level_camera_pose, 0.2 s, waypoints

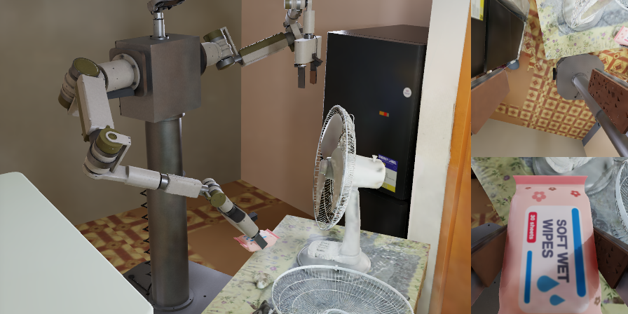R 72 906 1654, 53 79 30, 51 -1 -86, 74. L 276 444 2050, 3 100 0, -58 2 -82, 84. Camera 1042, 0 34 94, 100 0 0
R518726663553579530551499414074 L569611763503600500442502418084

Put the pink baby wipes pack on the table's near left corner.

R527735679552579531552499414069 L569611763502600500442502418084
